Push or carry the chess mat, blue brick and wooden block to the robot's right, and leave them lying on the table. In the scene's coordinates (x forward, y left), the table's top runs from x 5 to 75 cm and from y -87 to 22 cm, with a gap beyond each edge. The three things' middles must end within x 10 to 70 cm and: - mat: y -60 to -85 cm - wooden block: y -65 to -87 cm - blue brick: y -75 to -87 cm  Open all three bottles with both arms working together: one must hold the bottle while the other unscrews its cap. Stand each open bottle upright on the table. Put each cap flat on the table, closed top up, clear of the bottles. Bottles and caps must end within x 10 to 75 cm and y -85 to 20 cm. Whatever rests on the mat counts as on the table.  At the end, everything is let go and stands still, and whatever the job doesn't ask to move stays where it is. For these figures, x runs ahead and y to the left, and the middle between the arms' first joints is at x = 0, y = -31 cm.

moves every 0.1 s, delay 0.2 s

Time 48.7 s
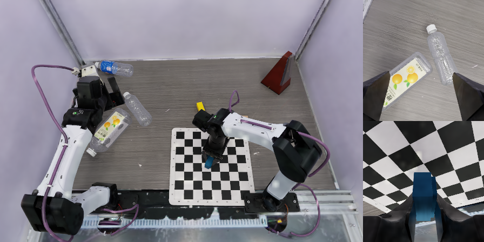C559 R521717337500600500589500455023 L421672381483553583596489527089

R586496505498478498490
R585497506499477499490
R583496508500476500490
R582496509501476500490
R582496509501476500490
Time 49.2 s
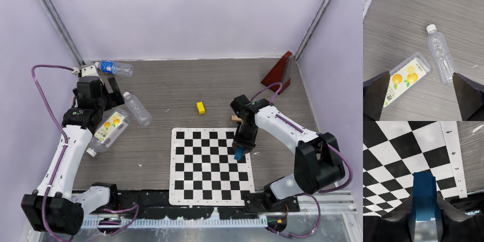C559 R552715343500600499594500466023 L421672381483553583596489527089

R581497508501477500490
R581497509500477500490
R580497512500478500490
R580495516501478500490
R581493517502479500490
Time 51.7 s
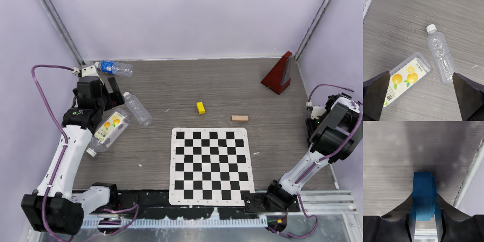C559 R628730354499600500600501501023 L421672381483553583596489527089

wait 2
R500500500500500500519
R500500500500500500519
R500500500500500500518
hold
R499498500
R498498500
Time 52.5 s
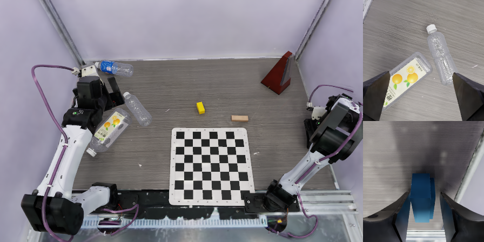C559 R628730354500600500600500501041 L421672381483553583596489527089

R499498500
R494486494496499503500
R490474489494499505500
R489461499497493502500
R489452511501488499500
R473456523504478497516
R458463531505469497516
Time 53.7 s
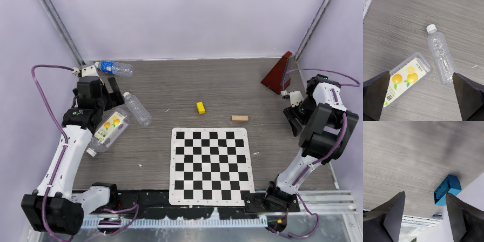C559 R606717367500600499587500549057 L421672381483553583596489527089

R429496526500455501500
R430496528499454501500
R430496532499454501500
R430499535499456501500
R429500533499458500500
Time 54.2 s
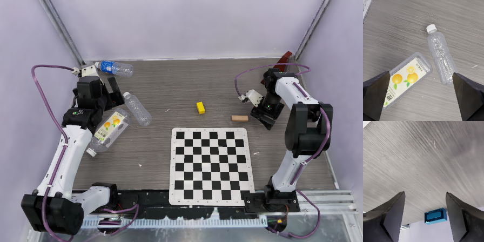C559 R580716376501600499551501586057 L421672381483553583596489527089

R440500527500466500500
R451499522500474501500
R473498512500485500500
R489497506499492500500
R497497501499497500500
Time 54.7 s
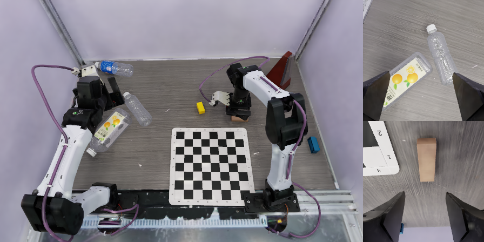C559 R554717388500600500504500600057 L421672381483553583596489527089

R497497500
R497498501
R497497501
R497498501
R497499500
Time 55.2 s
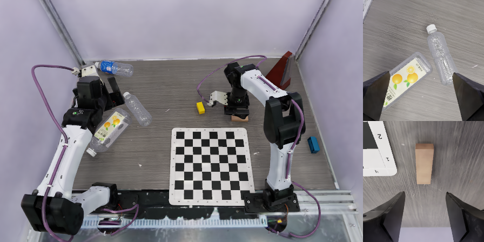C559 R554717389501600500503500600057 L421672381483553583596489527089

hold
hold
hold
hold
hold
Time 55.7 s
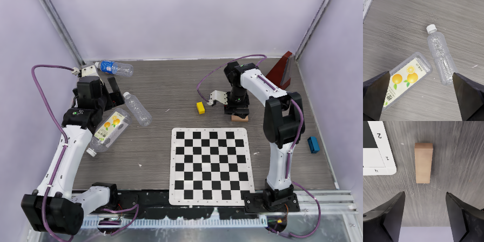C559 R554717389501600499502501600057 L421672381483553583596489527089

R498506505503501501500
R496513511505502502500
R497524508504503502500
R499535502502503501500
R502540494499503500500
R502537492498504500500
R502527495499503500500
R501520497500503500500
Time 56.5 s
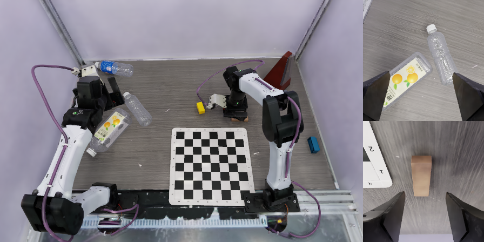C559 R554726389501600499503501600057 L421672381483553583596489527089

R501513498
R501510497
R501508497
R502508496
R502508495
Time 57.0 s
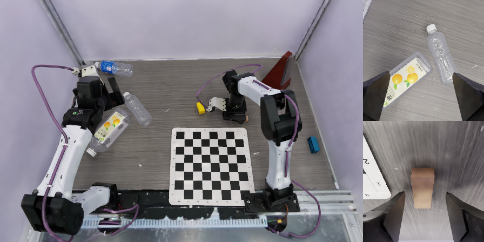C559 R554729389501600500503500600057 L421672381483553583596489527089

R502508495
R502506496499502500460
R501503499500502500460
R500501500500501500460
R499501500500500500476
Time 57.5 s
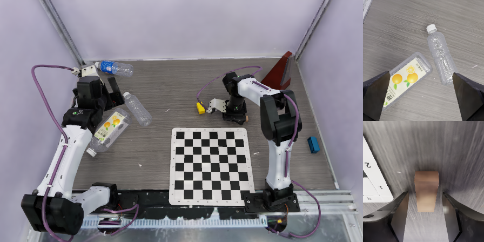C559 R554731388501600499505501600036 L421672381483553583596489527089

R500501500500500500477
R500501500500500500477
R503488492497501499490
R504475485493502498490
R509461490496508499490
R514447498500513500490
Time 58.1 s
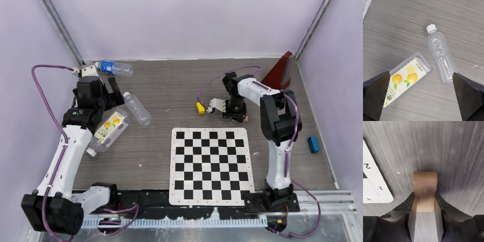C559 R554731387501600498506502600024 L421672381483553583596489527089

R529449503505523501490
R547453502506532501490
R566463495504541501490
R574472491503545500490
R575478488502547500490
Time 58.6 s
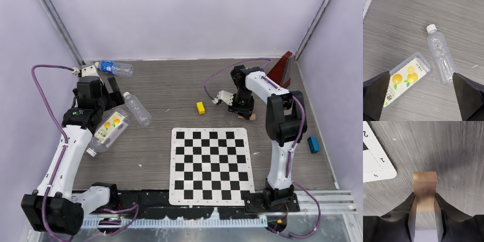C559 R566721387501600497533503594024 L421672381483553583596489527089

R574480487502548500490
R572481486501548500490
R572480487501548499490
R573482493503547499490
R574487496502546499490
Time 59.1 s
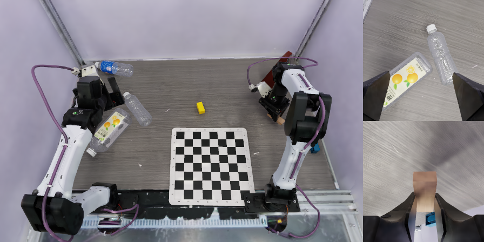C559 R594719382500600496578502563024 L421672381483553583596489527089

R571497500503541499490
R568503504505536499490
R549513503504526498490
R534521504504517498490
R515525502502509499490
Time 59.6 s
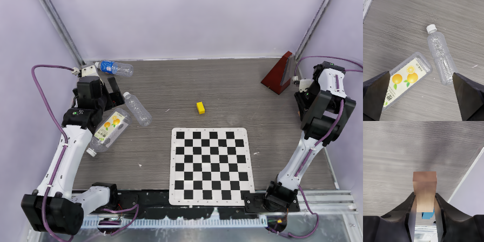C559 R623720381500600499599500513024 L421672381483553583596489527089

R505528499500504500490
R500522496
R500515497499501501490
R502505501
R503501502
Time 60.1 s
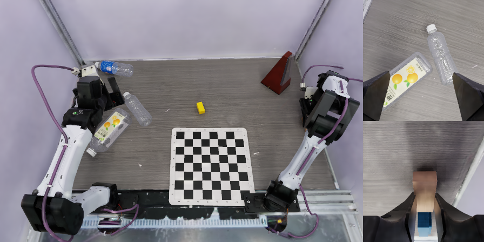C559 R627730379500600498600500502024 L421672381483553583596489527089

R502500502
R502500502
R502501502
R502500502
R502500501
R502500501
R502500501
R502500501
R502500501
R502500501
R502500501
R502500501
R501500501501500500519
R501500501500500500519
R501500501500500500518
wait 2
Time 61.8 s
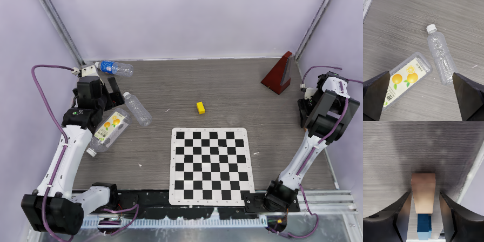C559 R628731379500600499600500501041 L421672381483553583596489527089

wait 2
R497487496498499501500
R494476491496499503500
R490462497500496501500
R485453502505494500500
R465457498507489500540
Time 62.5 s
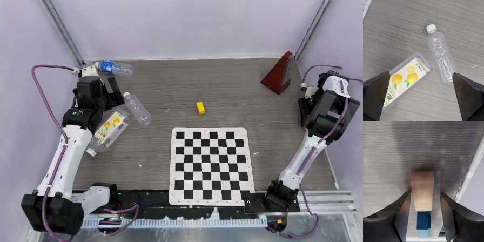C559 R628728380499600498600501501042 L421672381483553583596489527089

R446457494509484501540
R423466484508479502536
R412477480507477504509
R410487477507477504505
R413491478507478505500
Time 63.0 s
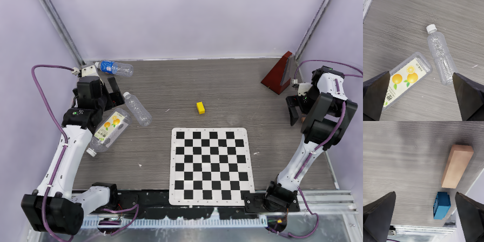C559 R609718375496600501598503517088 L421672381483553583596489527089

R415492479508478504500
R415491480509479505500
R415492478508480505500
R415493477508481505500
R415494476508481506500
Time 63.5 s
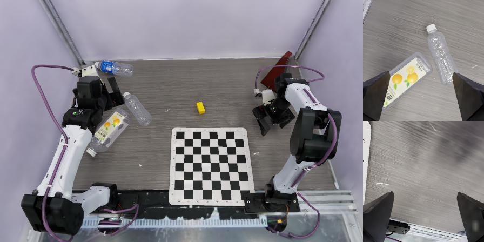C559 R579718367491600503589507545088 L421672381483553583596489527089

R416495475507481506500
R416495475507481506500
R417496475507481506500
R418496474506481506500
R419496473506480507500
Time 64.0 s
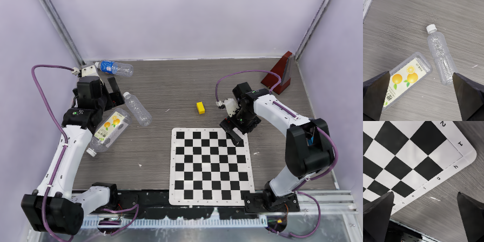C559 R543717358484599506568507573088 L421672381483553583596489527089

R420496474505480506500
R418495477505479506500
R416494479506479507500
R417494478506479507500
R418493477506478506500
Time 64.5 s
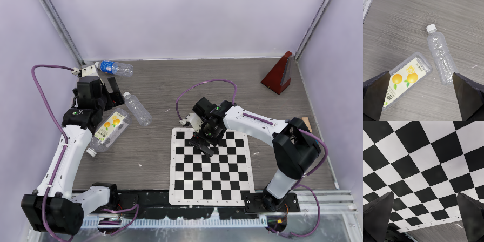C559 R515717347479598504544506589088 L421672381483553583596489527089

R418493477506478506500
R416493480506479507500
R415493481507479509500
R429499486507483509500
R442505488506486508500
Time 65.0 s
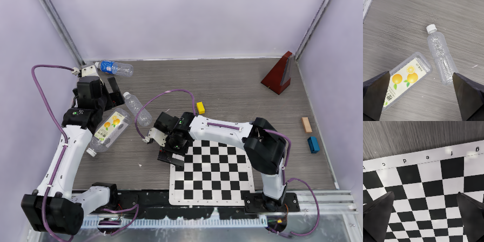C559 R478718338470596501514504599088 L421672381483553583596489527089

R469514492504492505500
R485519495503495503500
R496518498503497503500
R501518497502497502500
R503517497502498501500
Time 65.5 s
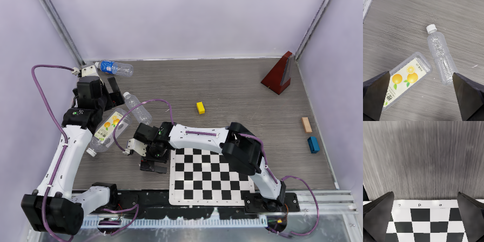C559 R466723335467594500504502600088 L421672381483553583596489527089

R502513498502498501500
R503510497
R504509497
R503506498
R501501499
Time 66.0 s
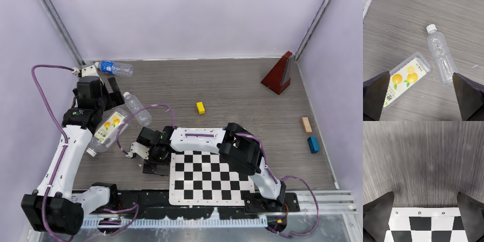C559 R468729334468595500503502600088 L421672381483553583596489527089

R501501498
R502501498
R502501498
R502501498
R502501498
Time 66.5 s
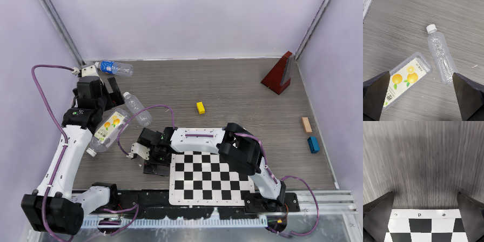C559 R468730334467594500503501600088 L421672381483553583596489527089

R502501498
R502501498
R502501498
R503501498
R505500498
R512500498
R519499498
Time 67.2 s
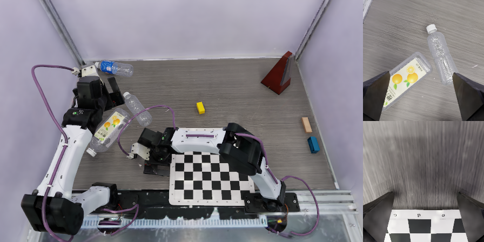C559 R468730334466594500502500600088 L421672381483553583596489527089

R530499496500499499500
R540500494499498497500
R547499493499498497500
R548499493499498497500
R549501493500498497500
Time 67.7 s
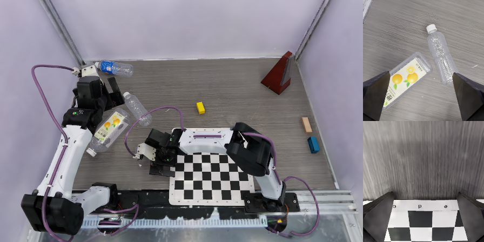C559 R474730333463593501502500600088 L421672381483553583596489527089

R549498493499497497500
R549499494499497497500
R549499495499497496500
R549498496499497497500
R548499495499497497500
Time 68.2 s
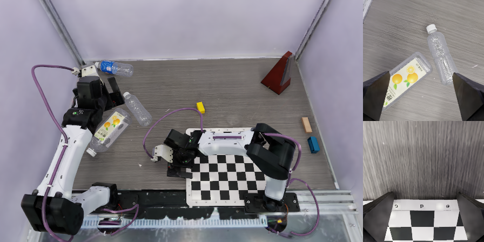C559 R492730332464593500500500600088 L421672381483553583596489527089

R549500495499497497500
R548501495498497498500
R548503495498497497500
R549505495498497497500
R549504493498496497500
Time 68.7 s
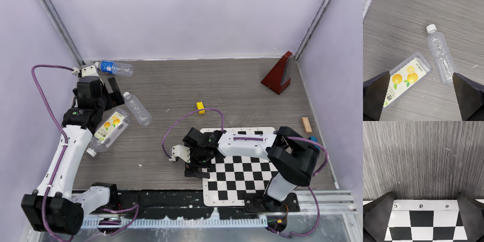C559 R507730332464593500499500600088 L421672381483553583596489527089

R551506492498496496500
R540505491498496495500
R538504491497496494500
R537506490496496493500
R539506490496497493500
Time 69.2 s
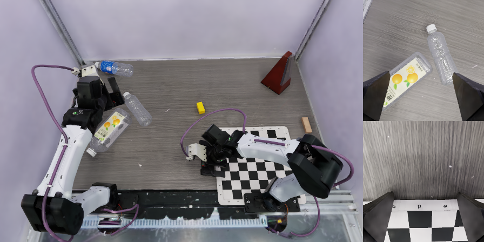C559 R520730333461592501498499600088 L421672381483553583596489527089

R534504489496498493500
R531504488497498493500
R529504488496498493500
R528503489496499494500
R527503490496499494500
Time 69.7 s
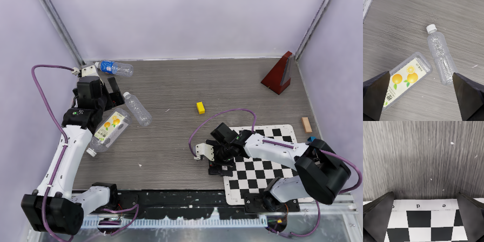C559 R526730333462592501498498600088 L421672381483553583596489527089

R525503489496500494500
R521505488496500495500
R520506488495500495500
R520506488495501495500
R519506488495501495500
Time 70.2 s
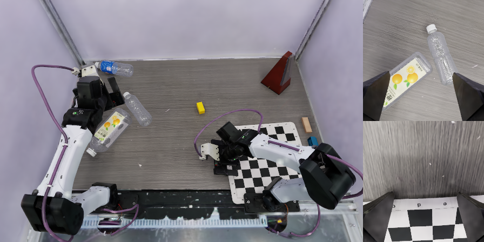C559 R531730334463593501498498600088 L421672381483553583596489527089

R518506487495501495500
R516506487495500494500
R516505487495500494500
R515505487495500494500
R500500500500500500500
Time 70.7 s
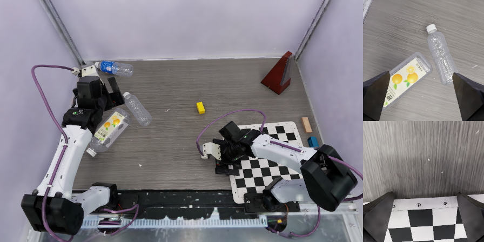C559 R532730334462592501498498600088 L421672381483553583596489527089

R500500500
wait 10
R499493492495504497500 L496511492496485490500
R497485485491507496500 L492522484492469480500
R482468489488514500500 L490530480488457473500
R467451496487520505500 L491533480486451469500
R457440514485534512478 L491530482486448469500
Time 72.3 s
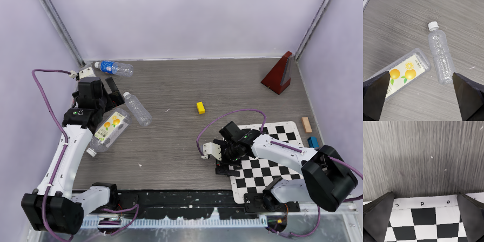C559 R533729332464593499502502600088 L420675379478558578590482540089

R456438522481545517478 L492528482486446468500
R465443527475557519483 L490528482485445469500
R472445532471564520500 L489528482484444469500
R474444536470568522500 L490528482484445468500
R474443538470569523500 L493528482484446467500
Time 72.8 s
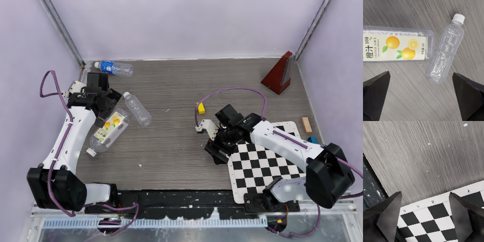C559 R523711339453588503544521588066 L418686376467581548543468584089

R475442539471569524500 L495528482484446466500
R475441543472570525500 L497527483483446466500
R477440546474571525500 L495527483483449468500
R479439548476573525500 L493527483483451470500
R484439549477574524500 L493523483485461476500
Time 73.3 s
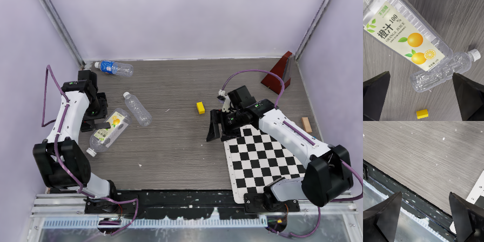C559 R519697351445581518583553515066 L412698373480597515473480594089

R488438550478575523500 L494518483486469481500
R487434549483569523500 L500511485489481487500
R485432545486563522500 L504506486491489491500
R483438535491548519500 L506502487493494494500
R482446527494534515500 L506501487493496496500
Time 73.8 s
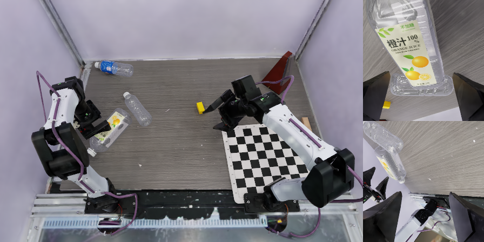C559 R516683364452579539549560437066 L407705372500600500435500576089

R488465519497522510500 L505501487493497496500
R493478514499514506500 L505501487493498497500
R496485509501508504500 L504501488494498497500
R495484507502504503500 L502501491496499498500
R494484507504502503500 L501500495497499499500
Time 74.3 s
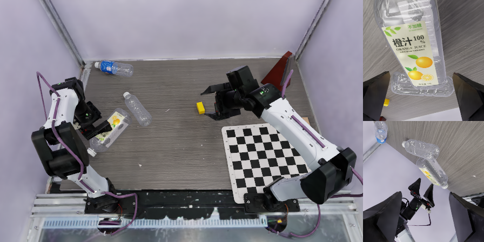C559 R512671371457577547517558420066 L408706370503600497433504574089

R494483507504502502500 L500500498
R494484506504501502500
R496487505504501502500
R498494502 L500499502
hold
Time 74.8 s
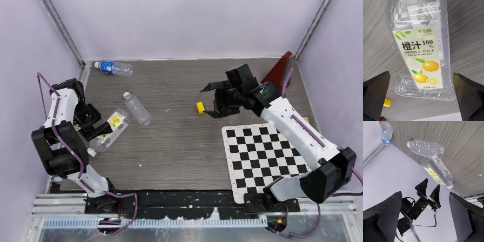C559 R511668372457576549513559421066 L409706368504600493432508573089

hold
hold
hold
L498505508504500501500
L496511515507500502500
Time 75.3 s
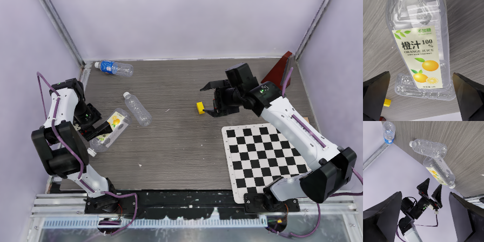C559 R511667372457575550513560421066 L409706368504600493432508573089

L497524515507500502500
L499536511505500501500
R501502499 L501545503501500500500
R501502499 L502546501
R501502499 L502542499500500500500
